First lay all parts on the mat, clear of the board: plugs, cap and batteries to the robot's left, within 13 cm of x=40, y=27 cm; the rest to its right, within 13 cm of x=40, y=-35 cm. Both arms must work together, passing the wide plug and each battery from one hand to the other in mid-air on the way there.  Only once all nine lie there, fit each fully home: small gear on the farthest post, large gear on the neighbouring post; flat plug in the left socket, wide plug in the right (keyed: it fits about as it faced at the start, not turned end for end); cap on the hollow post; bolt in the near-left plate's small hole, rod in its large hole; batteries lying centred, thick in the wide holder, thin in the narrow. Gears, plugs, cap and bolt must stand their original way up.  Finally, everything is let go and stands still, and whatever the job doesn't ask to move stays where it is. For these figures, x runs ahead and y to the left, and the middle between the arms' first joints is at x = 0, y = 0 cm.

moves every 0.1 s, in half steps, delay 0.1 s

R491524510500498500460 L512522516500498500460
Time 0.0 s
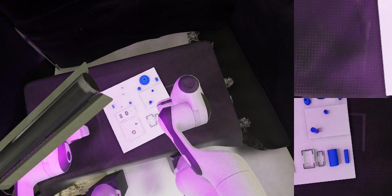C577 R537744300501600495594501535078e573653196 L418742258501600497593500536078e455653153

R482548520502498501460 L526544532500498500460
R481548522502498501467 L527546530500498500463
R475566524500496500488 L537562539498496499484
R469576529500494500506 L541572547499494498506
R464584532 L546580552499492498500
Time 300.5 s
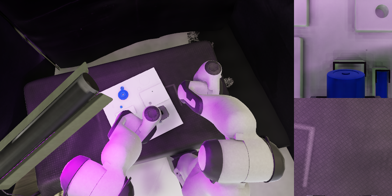C577 R568779331499600500589500546030e564649245 L508801286500600500589500546032e468662224

L504510507
L505506505
L503504505
L503506505
L501506502
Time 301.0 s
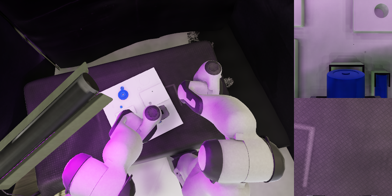C577 R568779331499600500589500546030e564649245 L509802287500600500589500546032e469663225

L502504501
L500504500
L500504500
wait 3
L500504500
L500504500
L500506500
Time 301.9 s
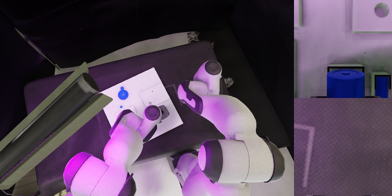C577 R568779331499600500589500546030e564649245 L509804287500600500589500546032e469664226

L500504500
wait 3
L502504501
L501506498
L501508498
L500510500
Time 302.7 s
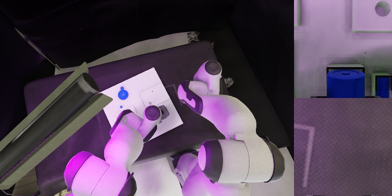C577 R568779331499600500589500546030e564649245 L509805287500600500589500546032e470665227

L500512500
L500512500
L500510500
L500508500
L502506501
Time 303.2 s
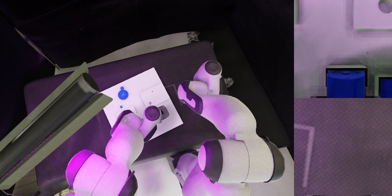C577 R568779331499600500589500546030e564649245 L509806287500600500589500545032e470666228

L500506500
L500506500
L500506500
L500506500
L500508500
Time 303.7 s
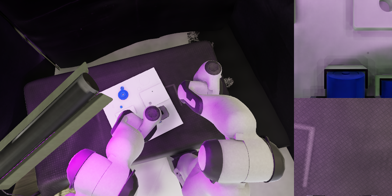C577 R568779331499600500589500546030e564649245 L509807287500600500589500545032e470666228

L500506500
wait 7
L500500500
L500498500
L500498500500500500514
L500498500500500500508
L500498500500500500508
hold
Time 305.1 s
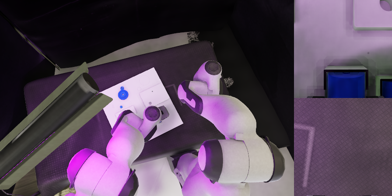C577 R568779331499600500589500546030e564649245 L509808287500600500589500545040e471666228

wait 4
L500496500
L500494500
L500492500
L499476498
L499458498
L497432497
L496408493
L487384494
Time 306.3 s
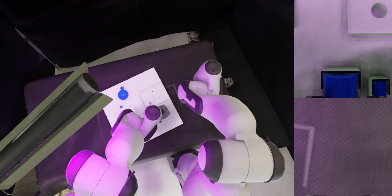C577 R568779331499600500589500546030e564649245 L510803289501600501589499545040e469664225

L481368495
L463362500
L446362506
L435366509494500498500
L430372512495500496500
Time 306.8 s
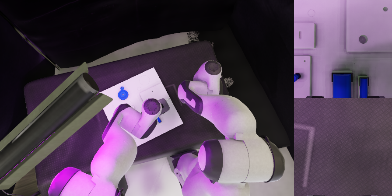C577 R568779331499600500589500546030e564649245 L505780294499600502589500546040e461655214

L434382513495500496500
L440390512493502496500
L452406509493502496500
L459418505493502496500
L476446497493502496500
